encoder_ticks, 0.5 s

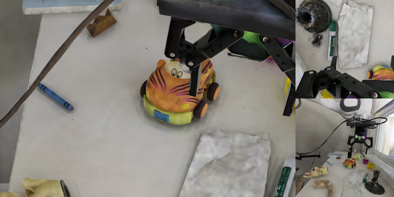R joints 6 -2 -25 -109 0 109 -71, 521 -189 153, 0 0 -100, -79 62 0, 88. Camera 315 -473 470, 26 69 -68, 93 -36 0
2114,2029,1759,805,2043,3283,1244,88

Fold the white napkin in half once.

done
